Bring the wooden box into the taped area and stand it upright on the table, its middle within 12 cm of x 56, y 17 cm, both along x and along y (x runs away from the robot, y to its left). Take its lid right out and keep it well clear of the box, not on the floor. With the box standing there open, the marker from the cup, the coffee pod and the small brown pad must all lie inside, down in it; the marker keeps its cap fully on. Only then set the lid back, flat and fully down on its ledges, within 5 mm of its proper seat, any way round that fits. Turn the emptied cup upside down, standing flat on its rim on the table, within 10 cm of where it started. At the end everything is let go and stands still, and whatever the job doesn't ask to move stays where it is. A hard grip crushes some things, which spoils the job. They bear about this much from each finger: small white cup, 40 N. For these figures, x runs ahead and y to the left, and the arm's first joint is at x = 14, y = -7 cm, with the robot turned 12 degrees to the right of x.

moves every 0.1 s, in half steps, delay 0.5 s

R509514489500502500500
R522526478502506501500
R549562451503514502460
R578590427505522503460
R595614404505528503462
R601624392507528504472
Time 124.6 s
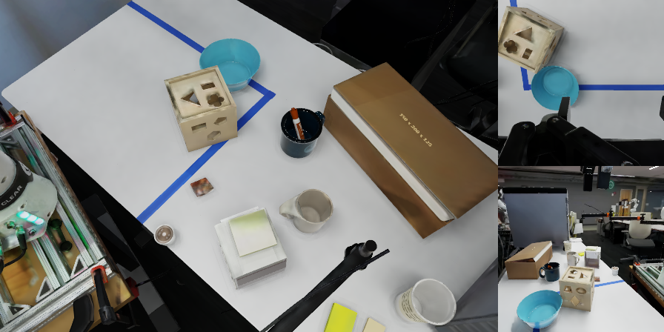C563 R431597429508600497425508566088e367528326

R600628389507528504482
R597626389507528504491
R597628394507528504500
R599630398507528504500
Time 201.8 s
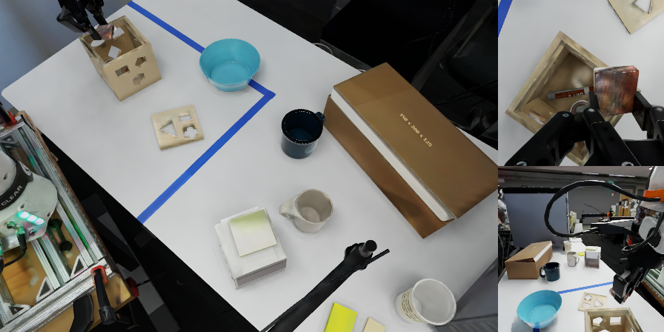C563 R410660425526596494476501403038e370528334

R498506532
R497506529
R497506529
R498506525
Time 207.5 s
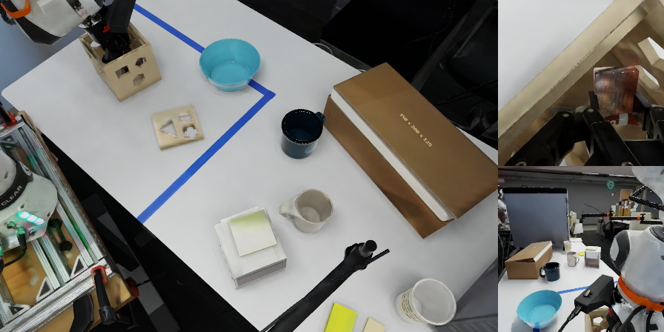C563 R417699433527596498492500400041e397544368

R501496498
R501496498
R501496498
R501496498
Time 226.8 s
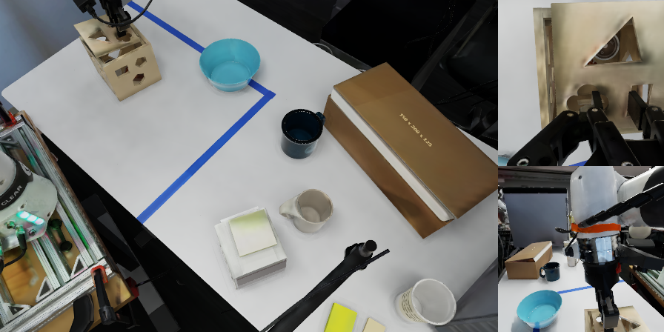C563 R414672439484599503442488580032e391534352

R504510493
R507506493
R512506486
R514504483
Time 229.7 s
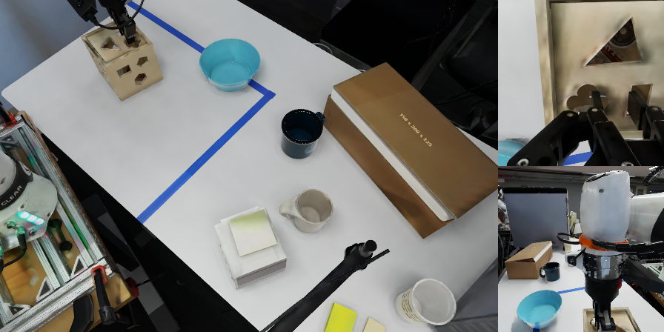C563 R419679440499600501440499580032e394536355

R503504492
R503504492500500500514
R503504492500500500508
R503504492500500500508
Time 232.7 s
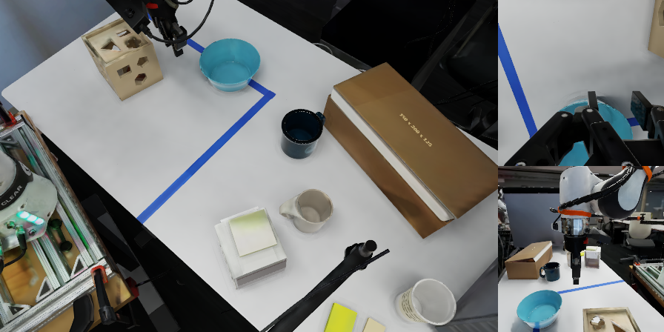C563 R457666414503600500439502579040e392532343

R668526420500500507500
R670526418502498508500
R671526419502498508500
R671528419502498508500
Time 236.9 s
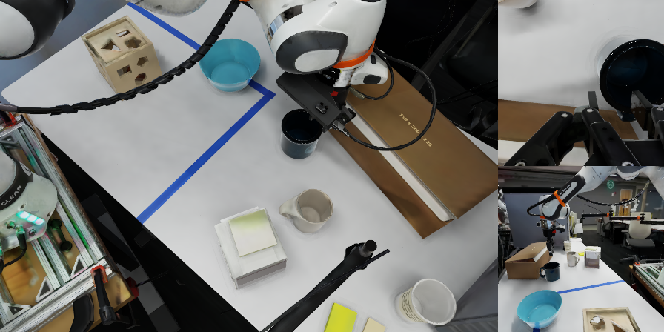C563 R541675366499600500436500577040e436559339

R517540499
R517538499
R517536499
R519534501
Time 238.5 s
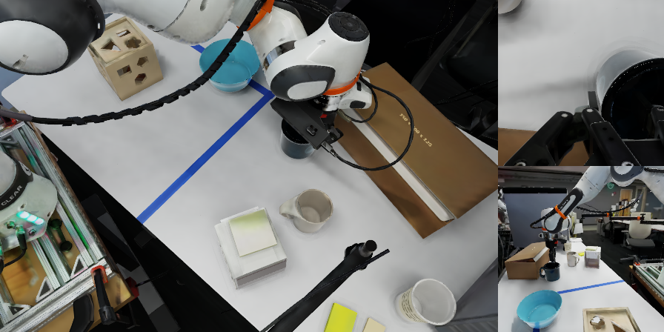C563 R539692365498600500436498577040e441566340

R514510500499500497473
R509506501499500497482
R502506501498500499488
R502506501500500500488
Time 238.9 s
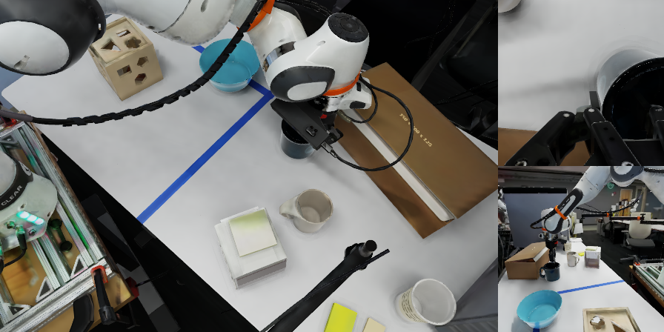C563 R539693365498600500437499577032e441566340

R502504501500500500488
R502504501
R500504500
R500504500
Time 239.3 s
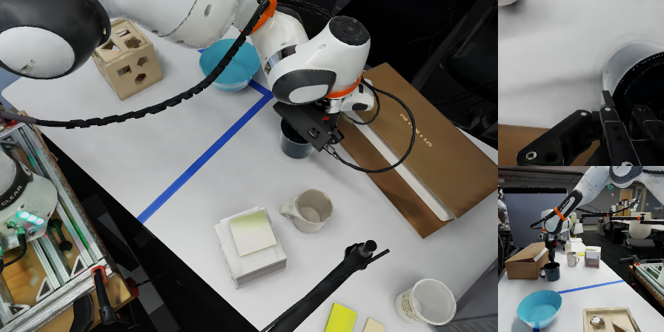C563 R541694365500600501437499577012e442567340

R500504500
R499504502
R499504502
R500504500
R499504502
R499504502
R499504502
R499504502
R499504502
R496490499
R491476499
R474466495500518500490
R457454488499534502490
R437450482499558502490
R419446477500576500490
R409446478500586500490
R404446482500592500490
R403448486500594500490
R407450491501596498490
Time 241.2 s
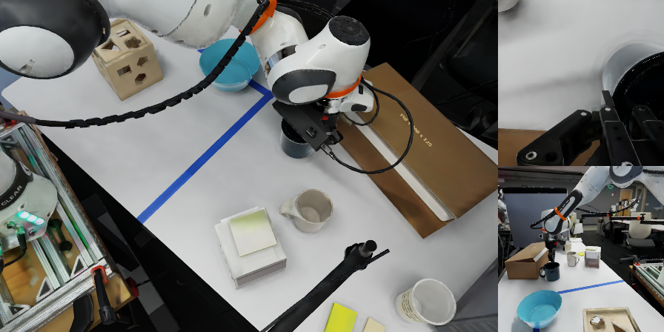C563 R540694365499600500443499582012e441566340

R412454495501596498490
R417456498501596498490
R422458501504596498490
R428460507504596498490
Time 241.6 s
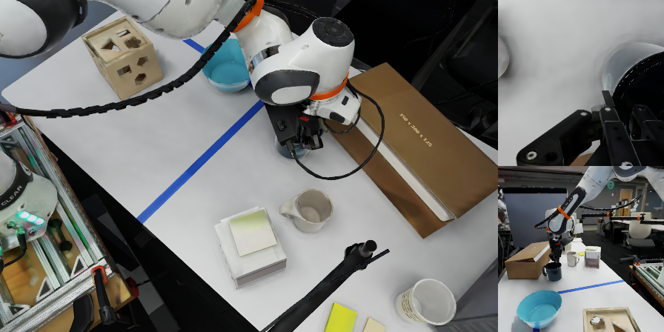C563 R532693362499600499479500598012e437561342

R433462511504596498490
R438464514504598498490
R445468518504596498490
R448470521504594498490
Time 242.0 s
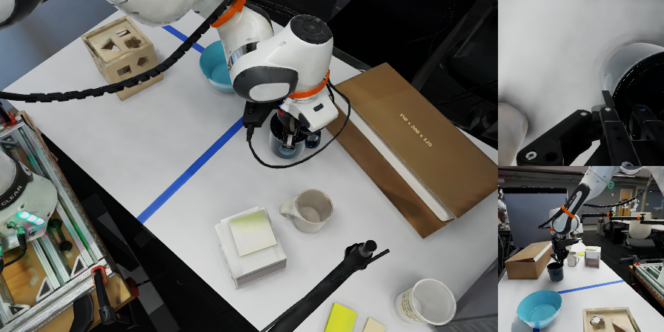C563 R524692362499600498525502597012e431555345

R455474518504582498490
R461478515504570498490
R468484508504550498490
R473490501506534499490
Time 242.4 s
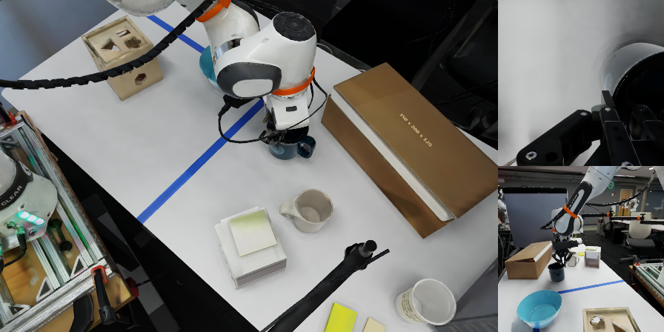C563 R517692364499600498565502576012e428553349

R474496495504522501490
R477502492504516501490
R477502492502512501490
R475502491502510501490
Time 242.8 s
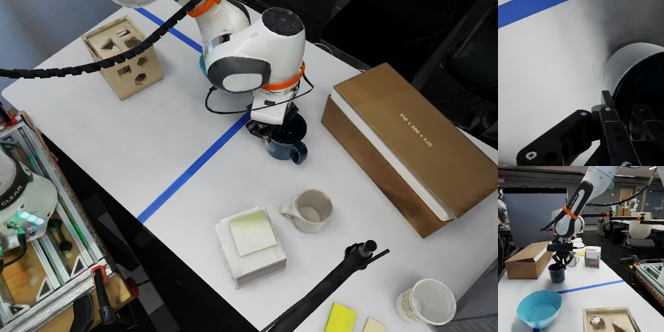C563 R514693368500600498588501547012e425552352

R475502491502510501490
R475502491501508503490
R475502491501508503524
R475502491501508503524
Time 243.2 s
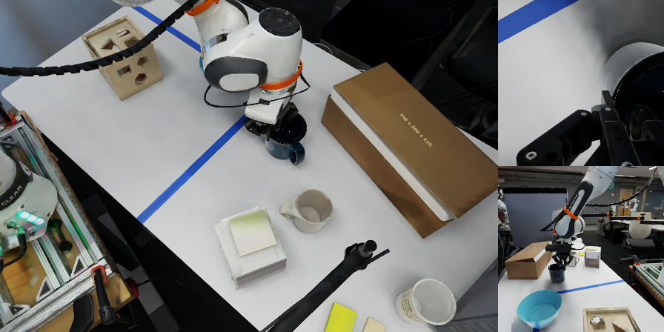C563 R513694369501600499592500540012e425552353

R475502491501508503523
R481498492502506501514
R488492497502504501505
R493488500
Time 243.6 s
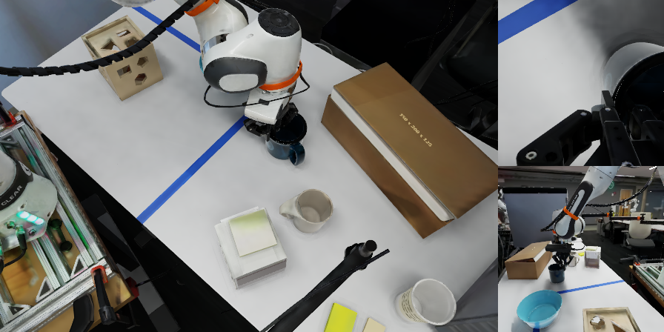C563 R513694369501600499592499539012e425552353

R494486501
R494488501
R494490501
R494494501
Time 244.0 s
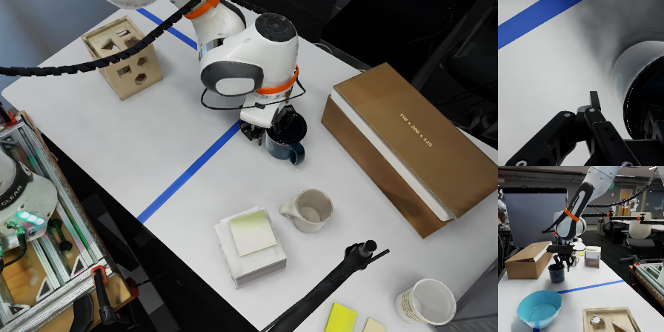C563 R511696367500600499593500537036e425552353

R497498501
hold
hold
hold
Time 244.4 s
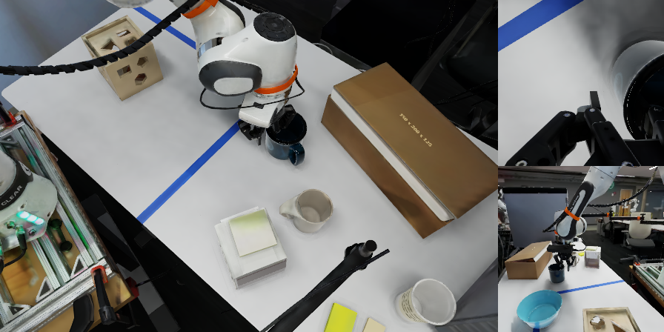C563 R511695367500600499593500536036e424552353

hold
hold
hold
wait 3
R509490504
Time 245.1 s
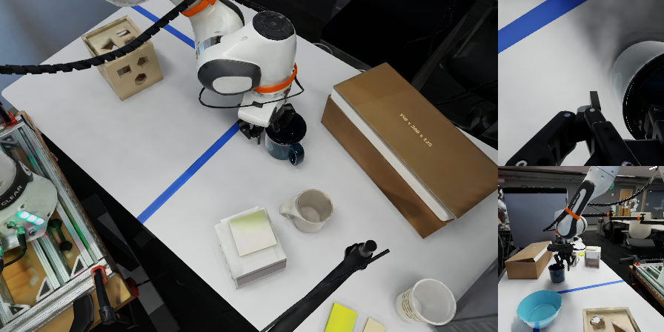C563 R510694367500600500593500536036e424551353

R516482506
R520450506
R521422504
R545420479518494505509
R566428458536490512510
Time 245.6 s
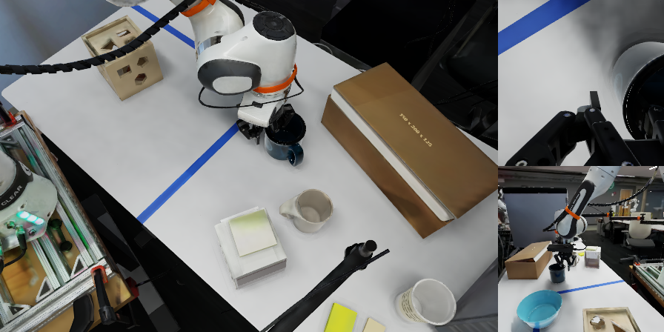C563 R510694367499600500593501536036e423551353

R594456431552486520508
R617482414559484523500
R619504423554484519500
R614522441548486515500
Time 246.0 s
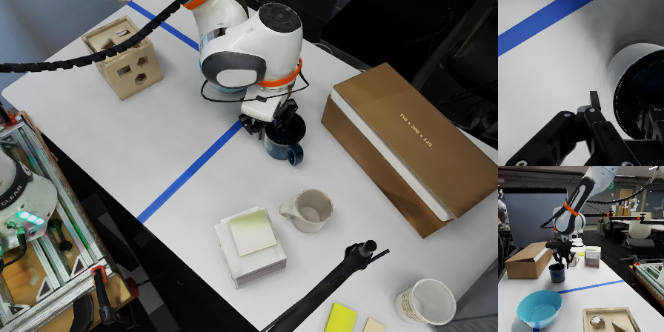C563 R512689369498600501593502536037e423550351

R592534470534488510500
R573536491523490508500
R553530507514494504500
R541522510507496500500
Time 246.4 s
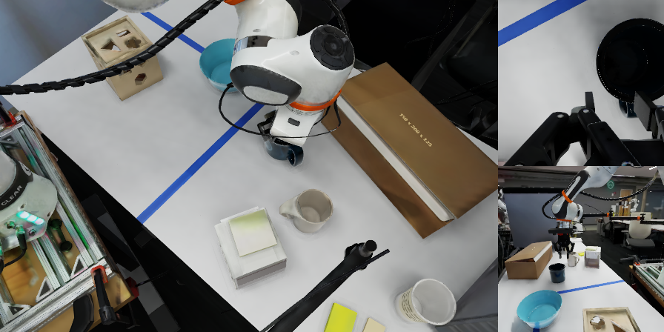C563 R520678358486596524591503541045e428551341

R531516508
R524512504
R519512501
R518514498
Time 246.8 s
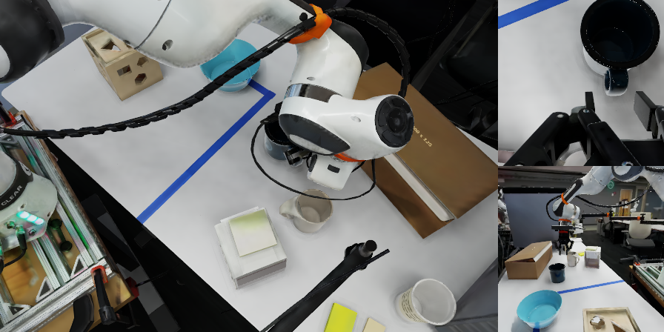C563 R530679351478589539589502545045e439561332

R514514497
R511512498
R508508498
R504502501
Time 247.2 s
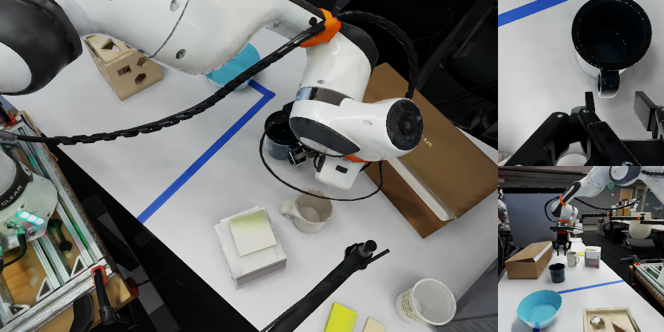C563 R532680352477588541588501547045e442565331

hold
hold
hold
hold
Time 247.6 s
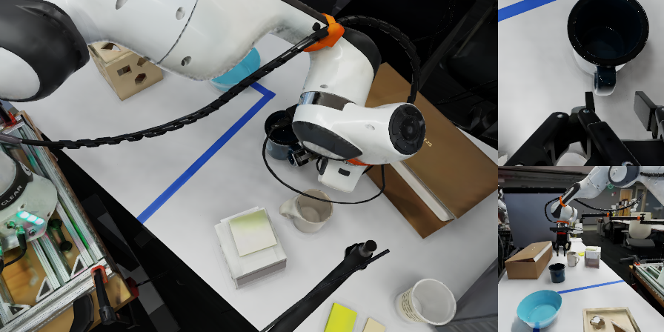C563 R534682352477588541588501547045e443567331

hold
R491522511500504500500
R482546519500508500500
R478562526498508499500
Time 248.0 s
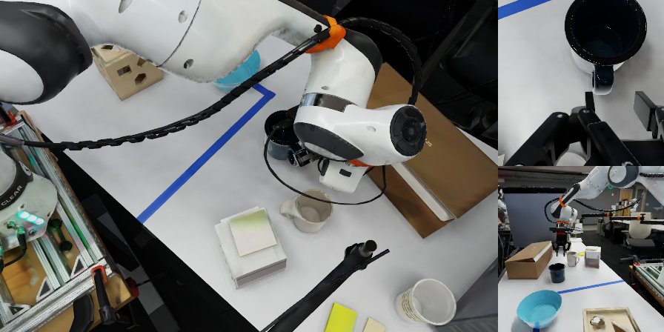C563 R535682352478588542588500547045e443567331

R474572528497506501500
R480554520
R483544518
R488538514
R489528509
R489530509
R489528509
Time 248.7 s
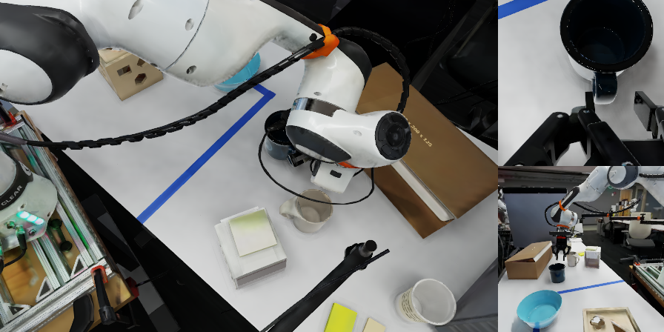C563 R533689356479588543590500544045e444569332

R489526509
R490526508
R490526508
R489524505
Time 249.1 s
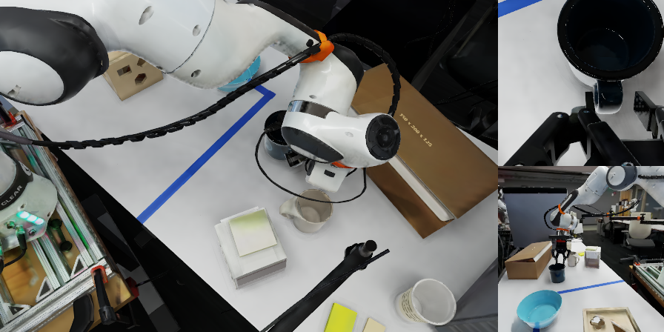C563 R531694358478588543590501544045e445571333

R489524505
R489524505
R491518503
R492514502
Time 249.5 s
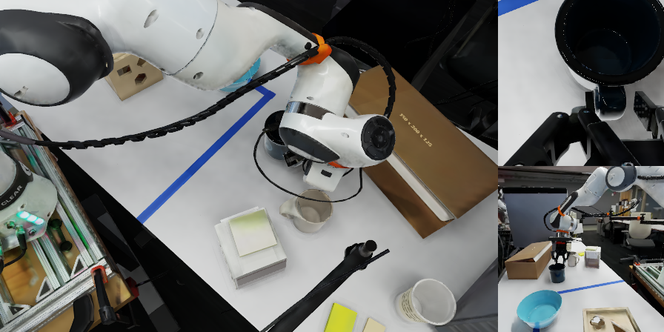C563 R531697359478588543590501544045e445572333

R492510502
R493508500
R493508500
R493506500
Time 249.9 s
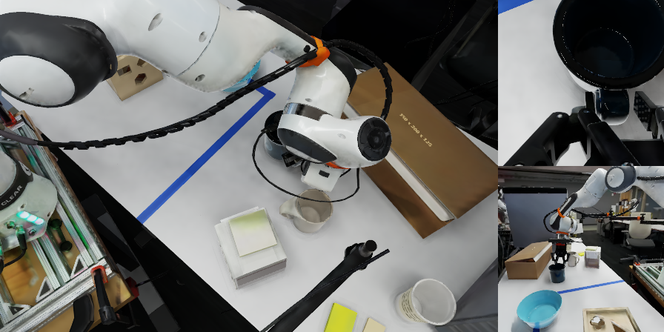C563 R530699360478588543590501544045e446573334

R494504498498500499460
R497500498498500499460
R498496496500500500460
R499494497500500500467
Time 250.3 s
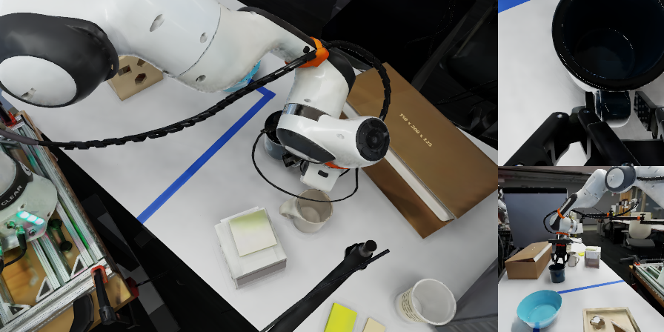C563 R530700361479588543590501544045e446573334

R498492499500500500476
R498494499500500500476
R498494499500500500476
R498494499
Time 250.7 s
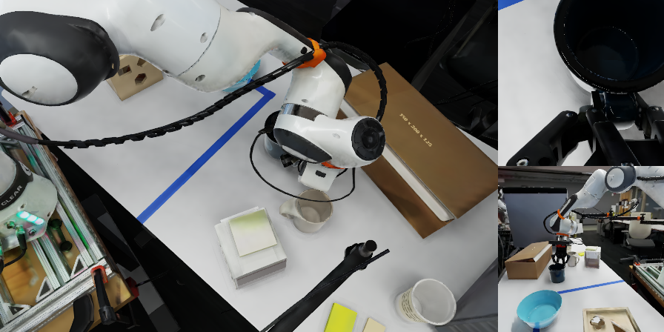C563 R529701361479588542590500544029e446573335

R498494499
R498494499
R500494500
R500494500
R502494501
R501496503
R501496503
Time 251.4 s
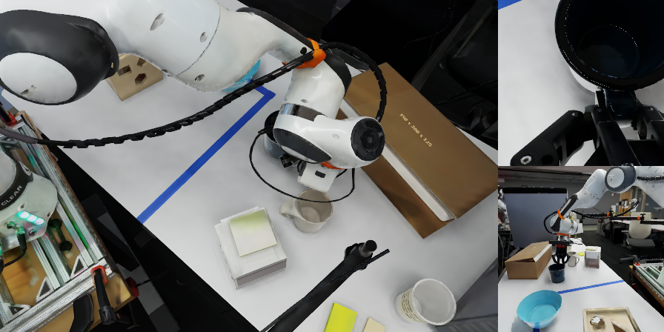C563 R529701361479588542590500544024e446573335

hold
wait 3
R499484502494500498490
R499468502489500495490
R496446502470506487490
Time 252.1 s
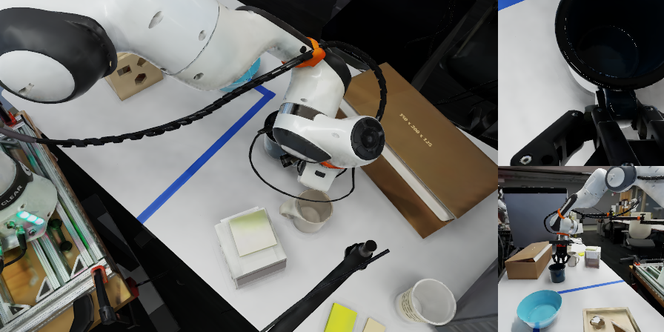C563 R529701361479588542590500544024e445571335

R492430502451510480490
R483420503435514476490
R476416511425516472490
R471422514421518471490
R474432514420520469490
R479444513418518467490
R489452512418516467490
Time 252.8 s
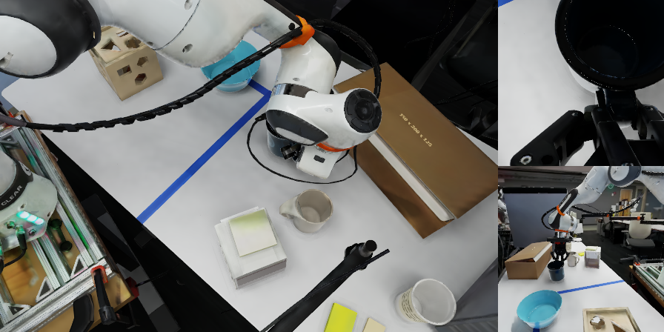C563 R531694361487594530591500542024e440565341

R498464513416514468490
R506472516415512470490
R517486518412510470490
R531494523412508470490
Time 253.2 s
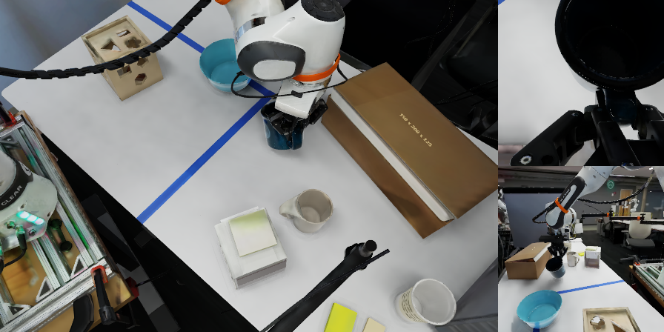C563 R526683364500600492594503534024e426555356

R543508526420502473490
R549516528426498475490
R552516523442496478490
R553510518453494481490
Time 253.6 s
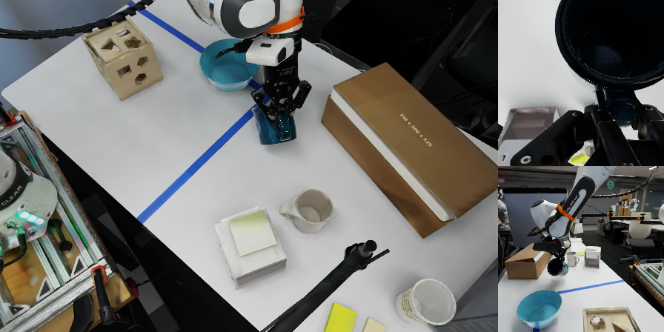C563 R519678367508589455597504525024e416557371

R550498512467494485490
R548486508476494489490
R542480506482494491490
R537478505484494492490
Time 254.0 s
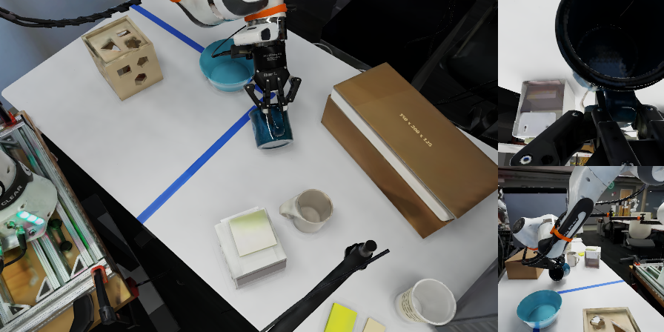C563 R517680371512569428598504520024e413570385

R533480505486494493490
R530484505486494493490
R526490508489496495490
R522496510493496496490
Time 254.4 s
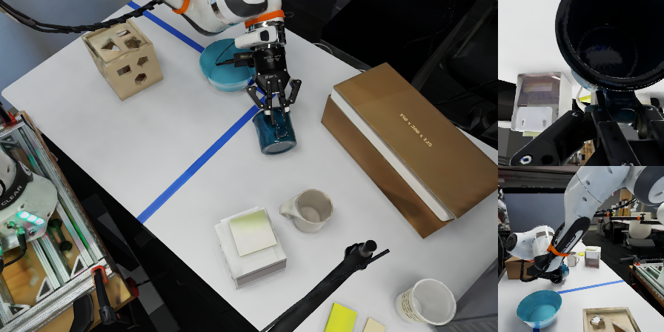C563 R519684372514560421598502520024e413580390

R516498508
R509498504
R504498501
hold
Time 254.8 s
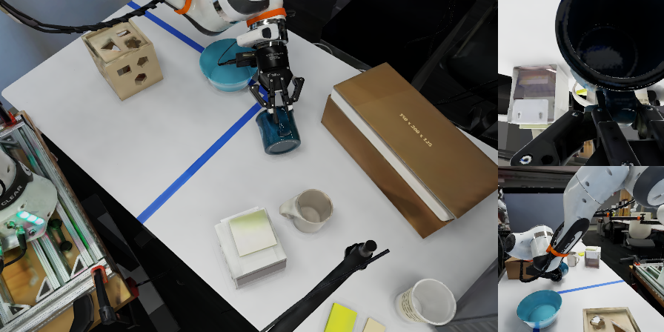C563 R521681371516556419598501520024e413581390

hold
R496498499
R494500501
R494500501
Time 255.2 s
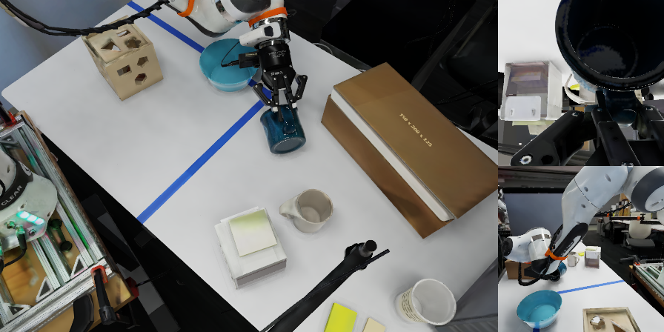C563 R524681373519554418598500522024e414584391

R494500501
R494500501
R494500501
R494500501
R494500501
R494500501
R494500501
R494500501
R493500500
R494502498
R494502498
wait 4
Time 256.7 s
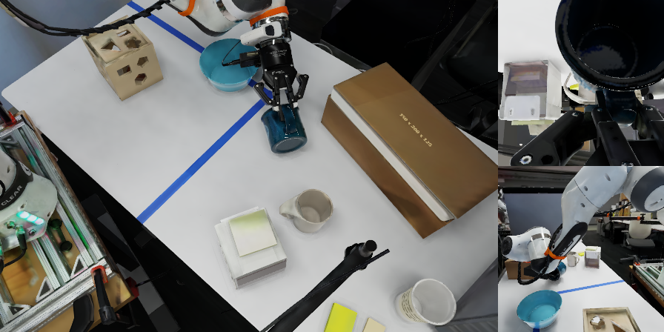C563 R524681373519554418598500522024e414584391

hold
R504510501498500499490
R503518499
R503528499496500499490
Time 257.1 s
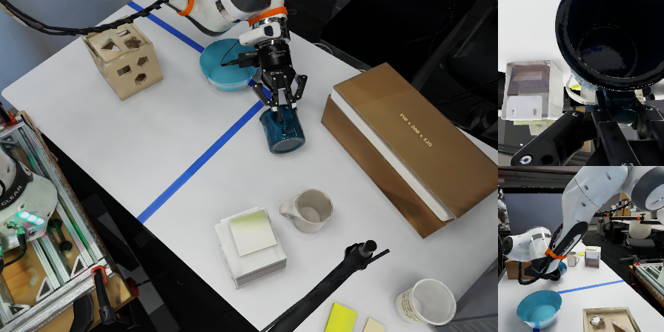C563 R523681372518554418598500522024e414583391

R506534499494500498490
R509530497492500497490
R512524496493500496490
R516516498494500494514
R517510499497500493509
R518508502497500493509
R518510502497502493500
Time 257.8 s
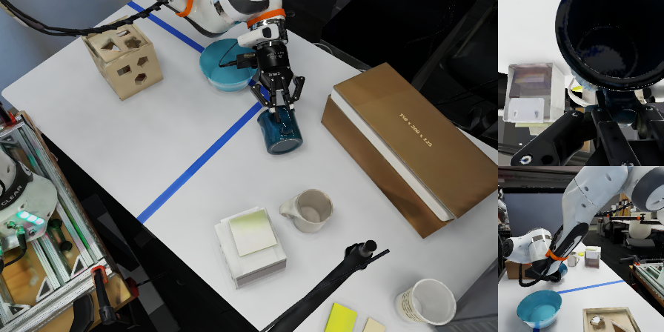C563 R522683373518554418598502522024e414584391

R513512502
R511512498
R507512497
R504508498
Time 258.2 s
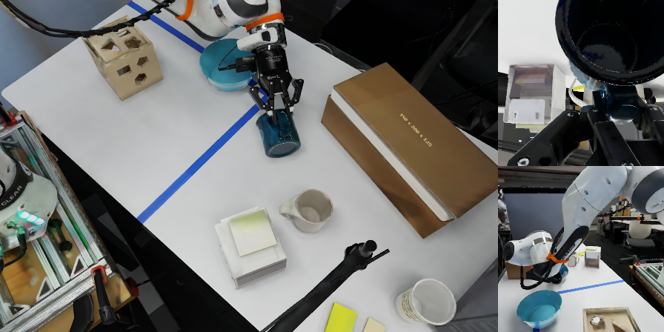C563 R521684372518553417597502522032e414585392

hold
hold
hold
R499500502512500503500
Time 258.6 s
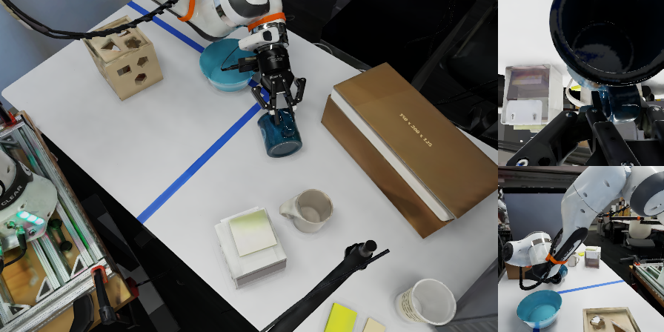C563 R523685372519552417598500522033e415586392

R497498501523500506500
R496496499546500511500
R493494500568498517500
R485494497585498523500
